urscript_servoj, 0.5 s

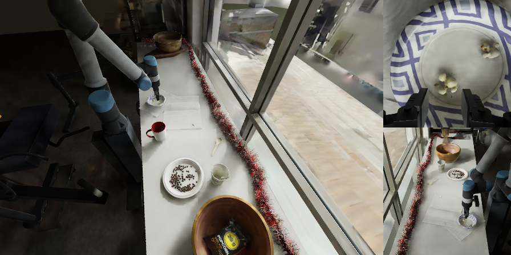R joints -163 -83 144 -151 -90 -166, 285 229 77, 0 0 -100, -5 100 0, 29. Camera 319 -729 836, 15 62 -77, 97 -23 0
servoj([-2.8431, -1.4426, 2.5181, -2.6414, -1.5678, -2.8959])
rq_move(167)

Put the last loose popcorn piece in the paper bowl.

servoj([-2.8919, -1.4237, 2.4934, -2.6440, -1.5636, -2.8716])
